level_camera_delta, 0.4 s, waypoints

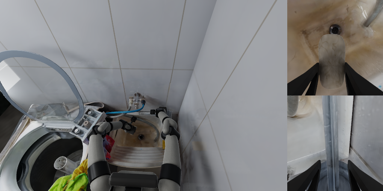R 172 1060 692, 23 91 34, 11 -37 92, 45. L -115 1126 567, 23 94 26, 88 -9 -47, 41. Camera 1108, -1 75 66, 100 1 0

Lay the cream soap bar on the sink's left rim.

R497507500500500502500 L450479496502494508490
